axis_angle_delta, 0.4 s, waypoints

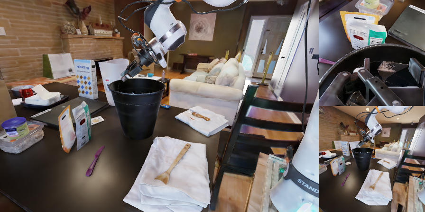R 720 26 315, 52 56 -64, 77 -64 6, 65. Camera 166 502 487, 53 -75 -40, -80 -59 4

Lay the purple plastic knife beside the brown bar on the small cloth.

position: -2.1 6.9 1.7; rotation: -0.68 0.18 0.72 18.2; gripper: 6.5
